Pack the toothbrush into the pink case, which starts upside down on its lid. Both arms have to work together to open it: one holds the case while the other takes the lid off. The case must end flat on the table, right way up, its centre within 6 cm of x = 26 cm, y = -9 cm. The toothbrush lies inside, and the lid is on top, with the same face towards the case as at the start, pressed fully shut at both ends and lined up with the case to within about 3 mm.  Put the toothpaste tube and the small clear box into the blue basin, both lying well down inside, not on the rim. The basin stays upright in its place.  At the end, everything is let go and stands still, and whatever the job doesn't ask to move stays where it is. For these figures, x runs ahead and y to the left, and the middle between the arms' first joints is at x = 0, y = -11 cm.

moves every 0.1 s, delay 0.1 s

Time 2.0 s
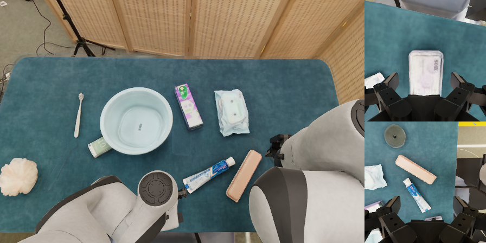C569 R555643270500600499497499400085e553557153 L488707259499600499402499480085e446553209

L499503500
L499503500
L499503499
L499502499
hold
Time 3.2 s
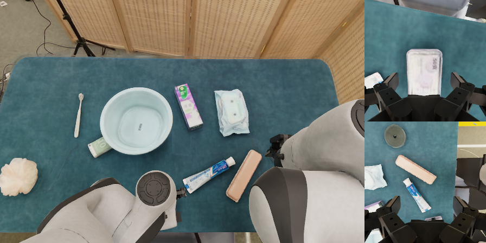C569 R555643270500600499497499400085e553557153 L487709259500600500402500481085e448553210

L501512501
L502511502
L503509502
L503507503
L504504504
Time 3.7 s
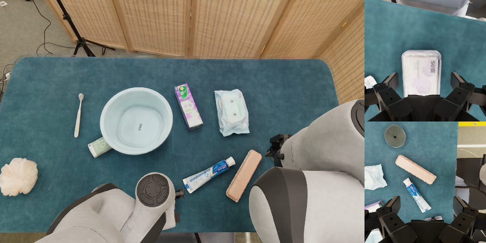C569 R555643270500600499497499400085e553557153 L486712259500600500402500481085e452555211

L504503504
L504502504
L504501503
L504501503500500499460
L504501502500500499460
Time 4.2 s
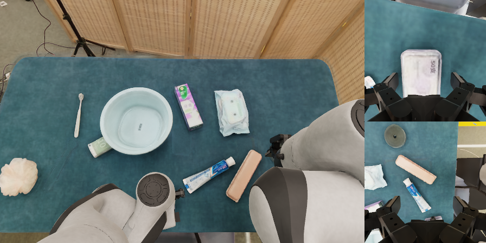C569 R555643270500600499497499400085e553557153 L486713259499600500402499481084e453555212

L504501502500500500460
L502501502500500500460
L501501501500500500460
L500501500500500500460
L500501499500500500460
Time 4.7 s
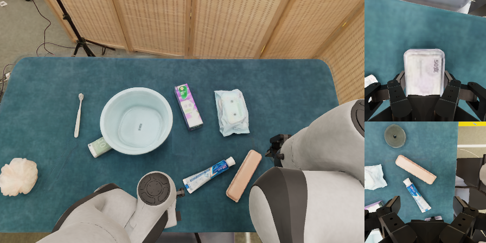C569 R555643270500600499497499400085e553557153 L487713260500600500402500481058e453555212

L500501499500500500460
L500478499
L500454499
L499432499
L500415496499497499490
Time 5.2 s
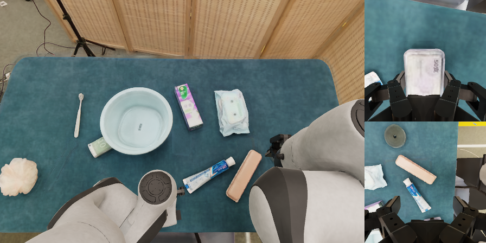C569 R555643270500600499497499400085e553557153 L487711261499600501401499483058e451555212

L499430492498496498490
L492441499499488498490
L485454508499481499490
L479470518499476500490
L477480525499473501490
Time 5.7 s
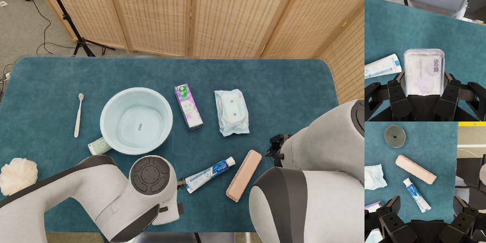C569 R555643270500600499497499400085e553557153 L487688265501600501404501473058e426549201

L477489528499471501490
L478494528499471502490
L480497528498470502490
L481499529498470502490
L482501530498470502490
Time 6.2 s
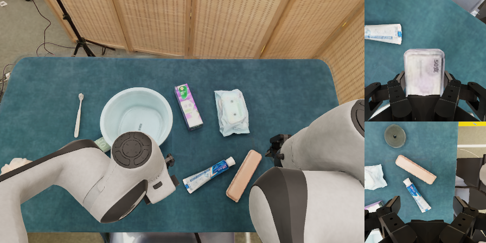C569 R555643270500600499497499400085e553557153 L481683276502600502417503444058e425550201

L482501530498470502490
L482501530497469502490
L482501531497469502490
L482500531497469502490
L482500531498470502490
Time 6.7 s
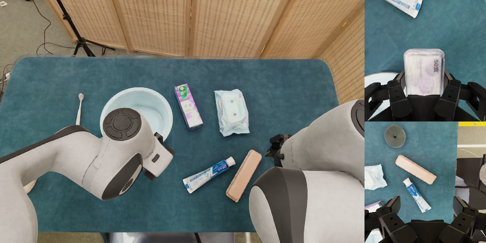C569 R555643270500600499497499400085e553557153 L475684289501600502442502419058e430550205

L482500531498470502490
L482500531498469501490
L482499531497469501490
L482499531497469501490
L482499531497469501490
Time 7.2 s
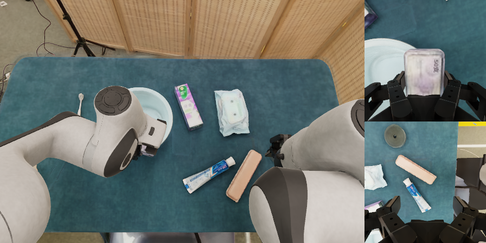C569 R555643270500600499497499400085e553557153 L469684301501600502473503404058e435552211

L483499531497469501490
L483499531497470502490
L483499532497470502490
L483499532497470502490
L483499532498469501490
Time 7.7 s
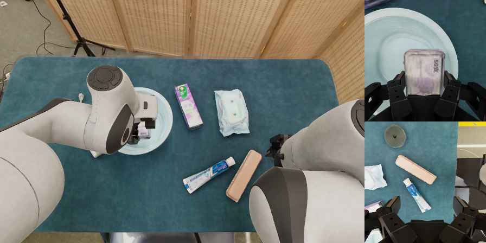C569 R555643270500600499497499400085e553557153 L464684312501600502504502400058e440554217

L482499532498469501490
L482500532498469501490
L482510532497470501490
L482519532497471501490
L486533524497478501490
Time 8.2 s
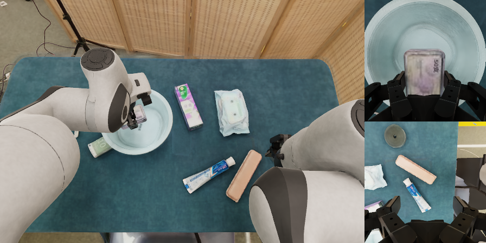C569 R555643270500600499497499400085e553557153 L458686325501600503542502409058e447559226

L490542516497486502490
L495541510498491502490
L498538508499495501490
L499531508500497501490
L499523508
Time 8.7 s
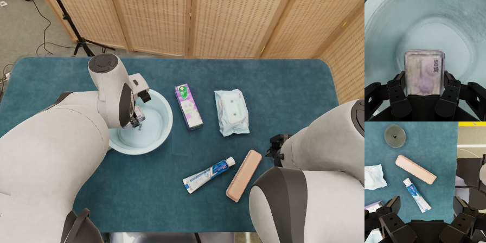C569 R555643270500600499497499400085e553557153 L454699329500600499554500416058e454566235

L498517507
L498512507
L499508506
L499505505
L500504504
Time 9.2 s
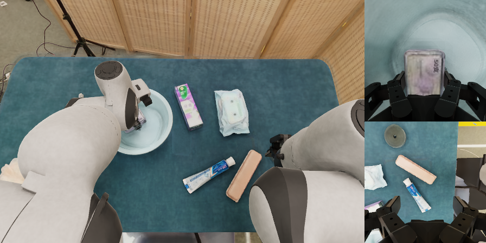C569 R555643270500600499497499400085e553557153 L454709330499600499555500417058e457572241

L500502504
L500502504
L500501504
L500500504
L499500503
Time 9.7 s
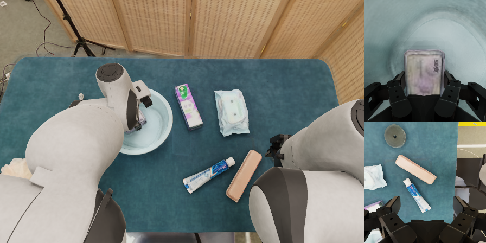C569 R555643270500600499497499400085e553557153 L454712331499600499555500417058e458573242

L499500503
L499500502
L499500502
L499500502
L499500502
L499500502
hold
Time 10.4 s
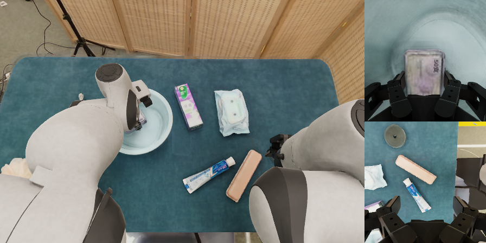C569 R555643270500600499497499400085e553557153 L454712331500600500555500417058e458574243

hold
R505505502500508500495 L500500501501500500514
R509510504500516500495 L500500500501500500512
R514515506500523500500 L500500499500500500512
R516519508500527500500 L500499498500500500508
R514522508500527500500 L502482498
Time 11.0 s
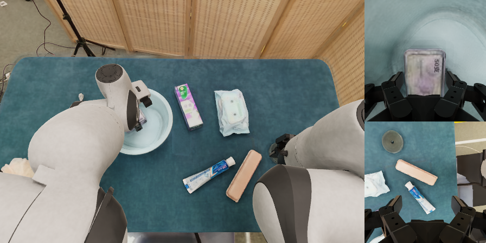C569 R557644271500600499483499401080e552557154 L454713331499600500556501417070e458574243

R512522507500526500500 L503465498
R508519506500521500500 L504458497
R508518505500521500500 L504448493
R509518506500522500500 L504442487
R508517505500520500500 L502446484497498500500
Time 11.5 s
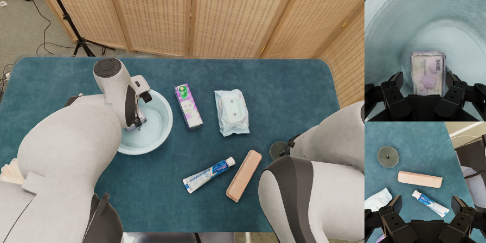C569 R562649273500600499456499410080e549555158 L454705334499600503554503416070e457571240

R509518505500520500500 L507446479497498500500
R509519506500521500500 L511448474497498500500
R508517505500519500500 L511456472497498500500
R508517505500519500500 L521468466496498500500
R508517505500519500500 L528479460496498500500
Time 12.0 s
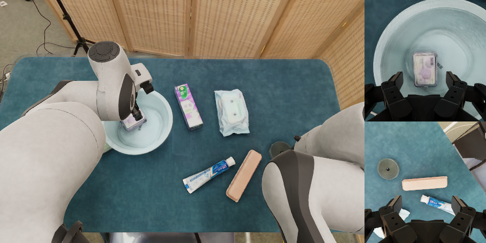C569 R566653274500600499437499423080e547553162 L458689333500600503553503416070e454564232

R508518505501520500500 L533488457496499500500
R508518505501520500500 L536493456497499501500
R508518505500520500500 L537495456497499501500
R508518505500520500500 L536496458
R509518505500520500500 L536496460
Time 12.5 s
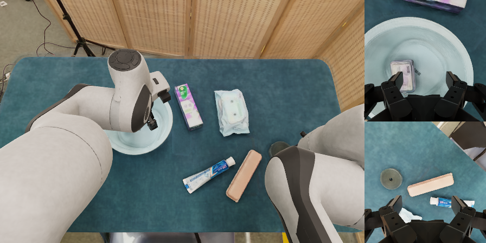C569 R569656276500600499422499437080e546552166 L471687324500600501552501415070e453561226

R509518506500520500500 L536496461499499500500
R509518506500520500500 L536496462
R508518506500520500500 L536496462
R508518506500521500500 L536496462501499500500
R508518506500520500500 L536496463
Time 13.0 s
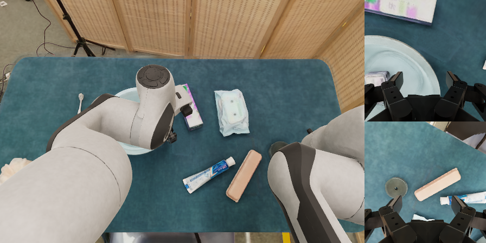C569 R574661278500600499409499459080e546551172 L488689313500600500551500414070e456560221

R509517506500520500500 L536497463500499500500
R509517506500520500500 L535497463500499501500
R509517506501520500500 L535497464
R509517507501520500500 L535497465501499501500
R509517507500521500500 L535497466501500501500
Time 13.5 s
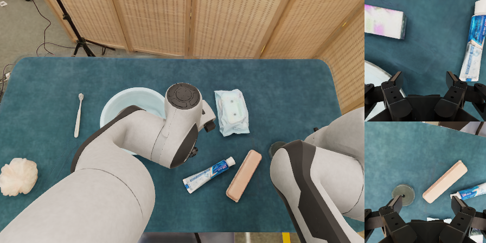C569 R577665279500600499402500479080e546550176 L502690303500600499550499414070e459559218

R509517506500520500500 L534498467
R509517507500520500500 L534499468
R509516508500520500500 L534500469
R509516508500520501500 L535500471501499501500
R509516509500521501500 L534508474
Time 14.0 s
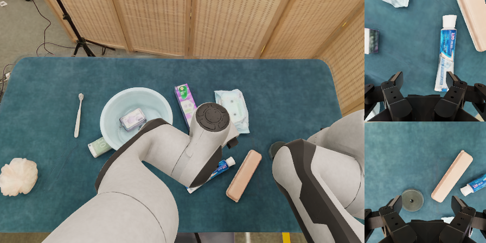C569 R581669280500600500400501503080e547550181 L517691292501600499549499413070e462560214

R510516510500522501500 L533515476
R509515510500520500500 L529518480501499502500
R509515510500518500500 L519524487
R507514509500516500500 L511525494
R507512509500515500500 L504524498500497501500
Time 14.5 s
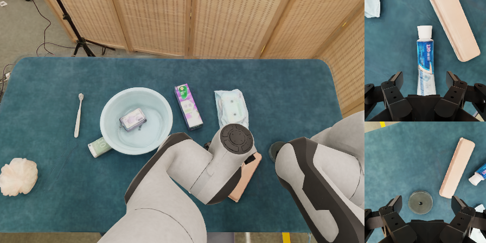C569 R585674281500600500404500528080e549549187 L529698283500600500546500411070e469563213

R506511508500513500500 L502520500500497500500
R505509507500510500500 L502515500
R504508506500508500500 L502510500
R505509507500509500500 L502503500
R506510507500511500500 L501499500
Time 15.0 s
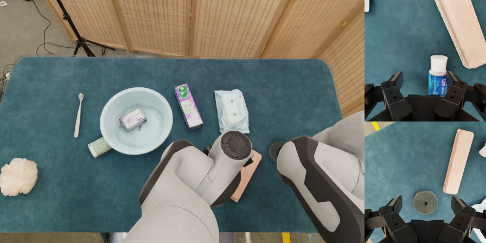C569 R586676282500600500408500540080e550549190 L530706283499600500549500413070e474567215

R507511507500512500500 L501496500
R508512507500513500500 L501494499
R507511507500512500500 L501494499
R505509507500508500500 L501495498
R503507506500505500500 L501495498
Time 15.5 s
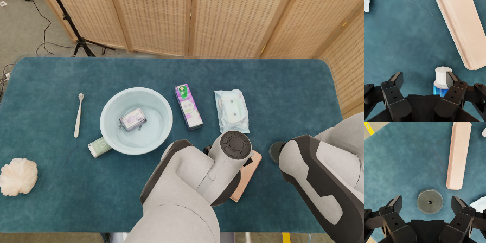C569 R589678283500600500415500552080e552549193 L530707283499600500549501413070e475567215

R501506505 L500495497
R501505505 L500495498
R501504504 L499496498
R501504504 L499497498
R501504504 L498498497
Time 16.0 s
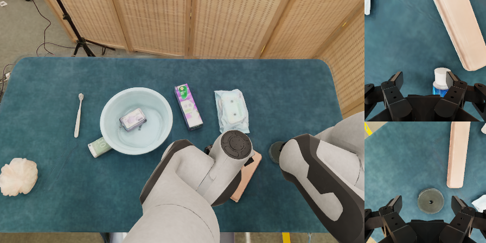C569 R589679284500600500416500554080e552549194 L531706283500600500549500413070e474567215

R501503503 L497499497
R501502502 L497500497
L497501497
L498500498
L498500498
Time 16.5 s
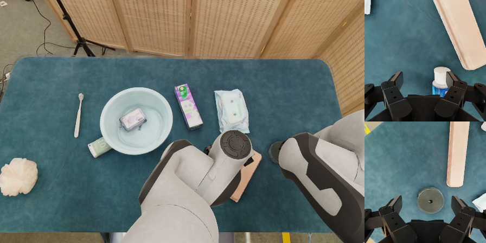C569 R589680285499600500417499555080e553549196 L531706283501600500549500413070e474567215

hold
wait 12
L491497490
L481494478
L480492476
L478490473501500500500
